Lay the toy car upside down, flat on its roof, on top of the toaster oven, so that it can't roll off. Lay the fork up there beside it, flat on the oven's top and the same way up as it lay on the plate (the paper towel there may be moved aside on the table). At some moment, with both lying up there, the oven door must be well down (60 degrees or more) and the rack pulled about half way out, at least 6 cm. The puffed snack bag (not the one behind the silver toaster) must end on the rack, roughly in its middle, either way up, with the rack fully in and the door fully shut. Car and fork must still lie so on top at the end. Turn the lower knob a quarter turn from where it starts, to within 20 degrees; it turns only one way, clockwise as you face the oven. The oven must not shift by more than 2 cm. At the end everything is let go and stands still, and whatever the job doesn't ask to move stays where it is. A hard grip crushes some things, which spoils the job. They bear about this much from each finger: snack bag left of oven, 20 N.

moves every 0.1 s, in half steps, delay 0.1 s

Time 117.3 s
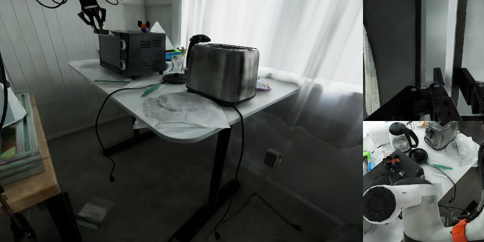C529 R399514505517598514427522435024e381402387

R520518510
R514512509
R508504507
R506498505
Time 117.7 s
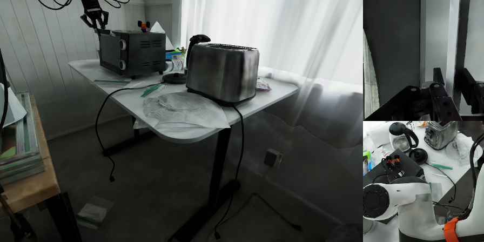C529 R401517505516598511427519434024e382403390

R506496505
R506496505
R506496505
R499486498
R492478493
R488450487503500498500
R481422482505502496500
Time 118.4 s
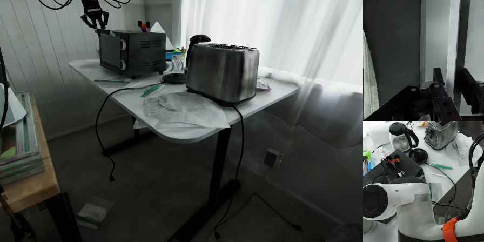C529 R401517505516598510427519434024e382403390

R481424464508508484536
R481434447511516472536
R483462430512522459534
R481488414514526452525
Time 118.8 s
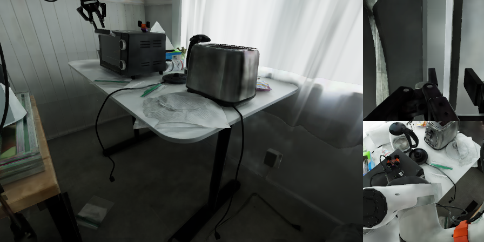C529 R400509504523597512427525437039e380401386

R486508408515528449516
R493518408516530448508
R504530412519530448500
R513538418519528448500
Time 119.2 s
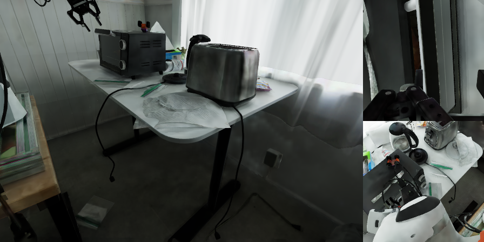C529 R399511495547588510428545448060e377400381

R521550424520526450500
R526562431520526450500
R516550451517518462500
R515556456515516464500
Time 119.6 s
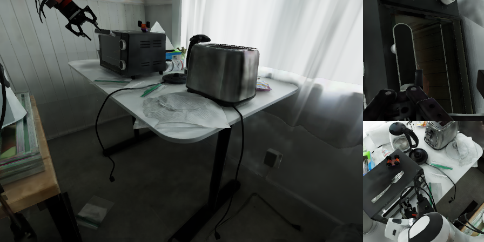C529 R403518484568573507435564460060e376401384

R519556458517518460500
R516544465516514465500
R515554464516514465500
R517558462518514461500
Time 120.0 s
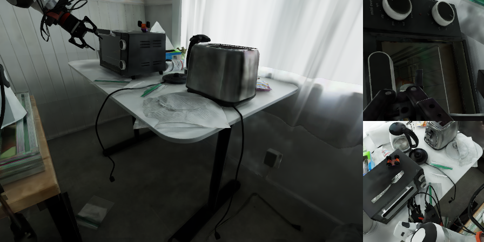C529 R406527478580561501443576468060e376404393

R513546470516512465500
R512554473517512462500
R516558475517514460500
R515546484518510467500
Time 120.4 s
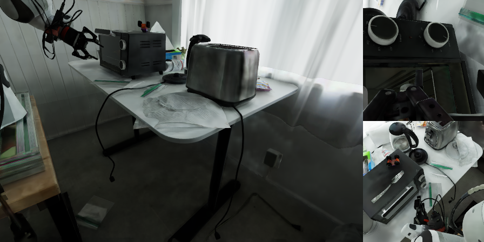C529 R410535471589546495454586476060e377410405

R525544486516510465500
R531534492516510465500
R535524494516510465500
R533516500517506470500
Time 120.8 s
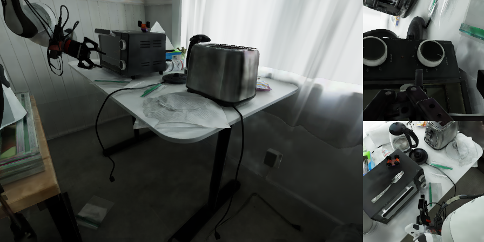C529 R414542467594532488467593482060e376419417

R529508506515504474500
R524500509513500478500
R520494510514498482500
R516492511512498483500
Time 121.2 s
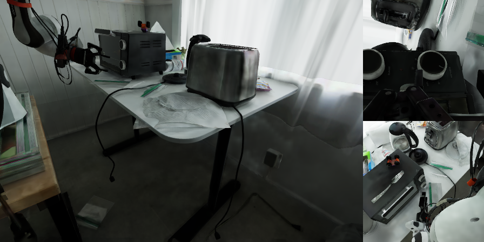C529 R420545465596521483476596486060e376426424

R514490509514496485500
R513490508514496485500
R513492508512496483500
R509492508510494487500
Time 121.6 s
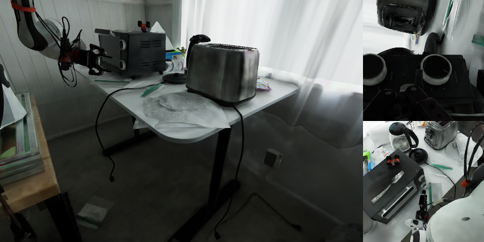C529 R423545465597516480481598488060e376428426

R503492510510492490500
R497492512510492493500
R495488514511490494500
R494488512511490494500
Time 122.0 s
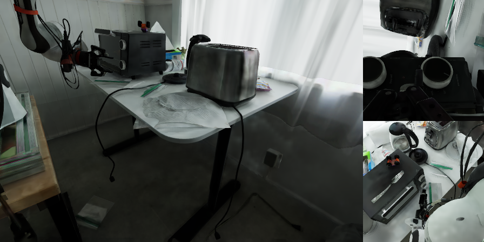C529 R424546464597514479484598489060e376430427

R496488511511490494500
R495488506506492495500
R498490501505494496500
R500494497
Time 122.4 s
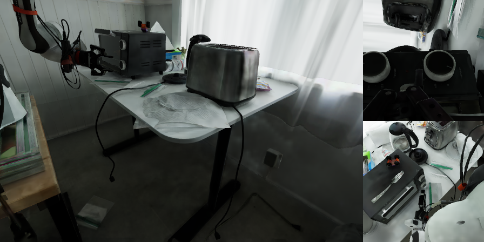C529 R423545467598512482486599492060e375430427

R504496495
R504496495
R502494496
R502496499
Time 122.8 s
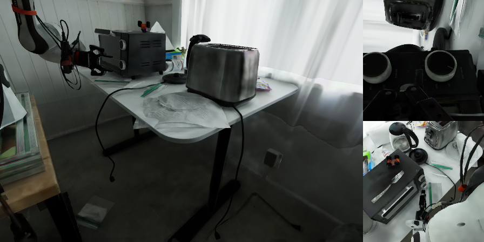C529 R424544466598511484487599492060e375430427

R500496500
hold
hold
R498504501
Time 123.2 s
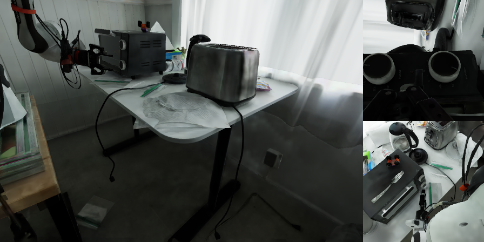C529 R424543466598511484488599493060e375429427

R498506501
R498506501
R498506501
R498506501
R500504500
R500504500
hold
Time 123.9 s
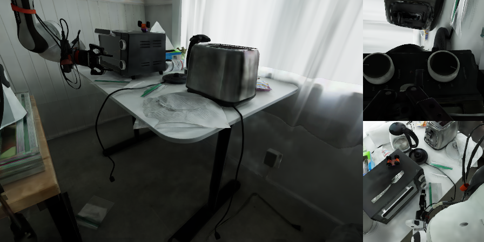C529 R424544466598512484487599493060e375429426

hold
R524504495
R543506490
R544506492
R550506493498500501500
R545504494
R539502496
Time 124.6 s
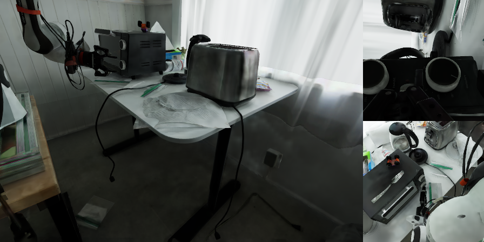C529 R430545465598512483486599492060e377429427

R535500496
R530498497
R524496499
R516496501
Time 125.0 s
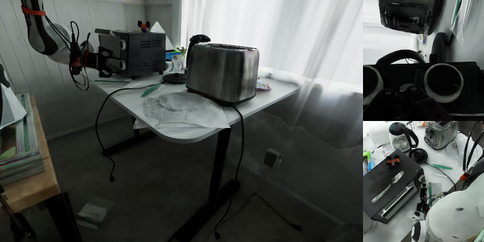C529 R434546464598512483486599492060e379429427

R508494501
R507494502500498500460
R505492504500498500460
R505492504500498500460
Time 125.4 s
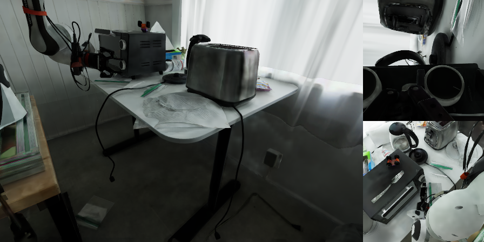C529 R435546463598512483486599492053e380429426

R504496502500498500460
R504504502500498500460
R504504502500498500460
R504504502500498500460
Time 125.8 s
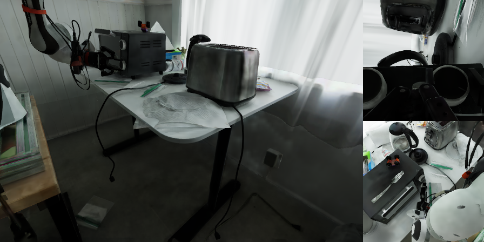C529 R436545464598512483486599492040e380428426

R504504502
R504504502
R504504502
R504504502
R503506500511502512490
R503508500524504522490
R503510500534506532490
R503510500542508539490
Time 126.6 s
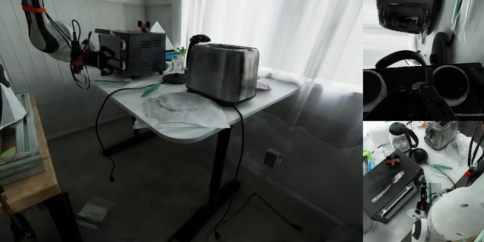C529 R436545464597517483483598496040e380426424

R503510500546510541490
R503510500544512542490
R503510500544514542490
R503510500543514540490
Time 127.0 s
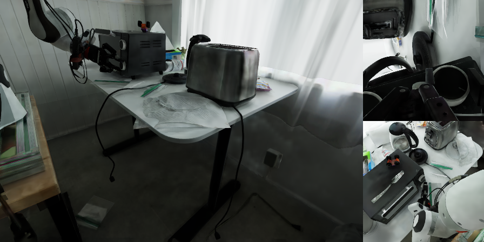C529 R435546463592537486465592517040e383417414

R503510500541516542490
R503510500538516541490
R503510500538518541490
R502510499538518541490
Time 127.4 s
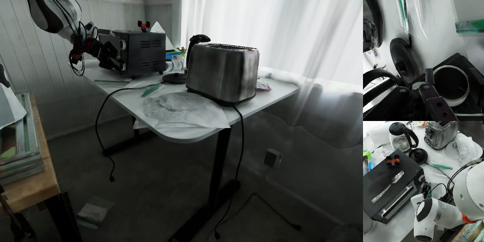C529 R435547463582557491449578536040e386410404

R502510499537518542490
R503510500537518542490
R503510500537518542490
R503510500536518541490
